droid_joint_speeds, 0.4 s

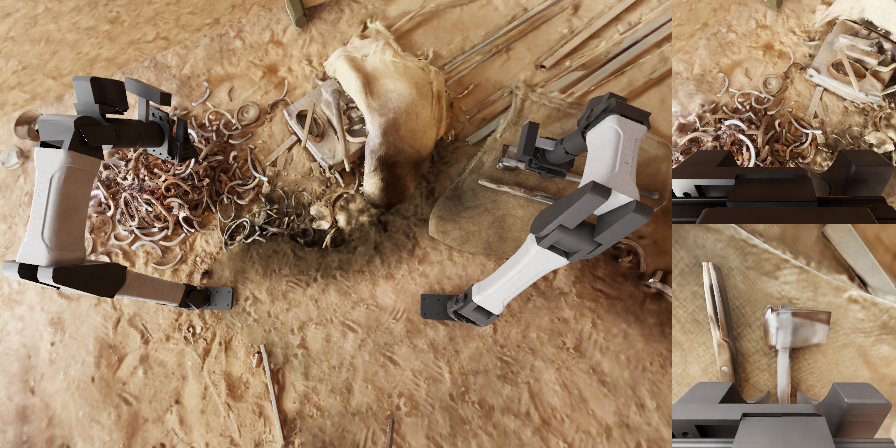R joints -29 136 118 -73 -4 -104, 393 -639 22, 2 7 -100, 96 -26 0, 41. L joints -6 104 109 -68 9 17, 393 333 203, 43 -20 -88, -42 -91 1, 50. Camera 119 -126 794, 15 11 -98, 2 -99 -11

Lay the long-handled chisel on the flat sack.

[0.00, 0.01, 0.08, -0.07, 0.00, 0.00, 0.45, 0.00, 0.00, 0.00, 0.00, 0.00, 0.00, 0.32]
